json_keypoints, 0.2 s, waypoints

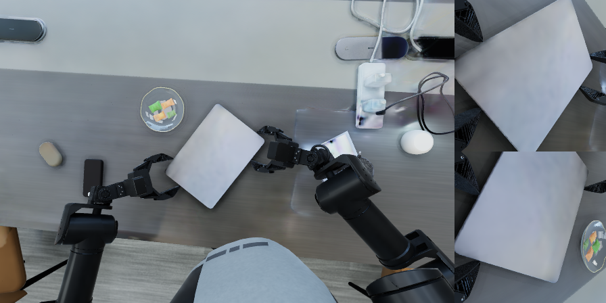R 274 -134 10, 37 57 -74, 84 -54 0, 92. L 280 142 17, -7 -69 -72, -99 11 0, 92. Camera 290 -98 787, 0 7 -100, -35 -94 -6
{"right": {"points": [229.2, -202.1, 98.3, 226.3, -103.6, 9.8, 320.8, -164.4, 10.3]}, "left": {"points": [288.4, 224.6, 103.4, 224.0, 148.0, 16.5, 335.8, 136.2, 16.8]}}

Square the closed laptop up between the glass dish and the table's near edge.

{"right": {"points": [189.8, -165.1, 109.1, 197.0, -59.6, 29.2, 286.3, -127.7, 26.3]}, "left": {"points": [294.9, 220.6, 108.2, 221.4, 148.5, 24.8, 330.7, 122.3, 26.8]}}
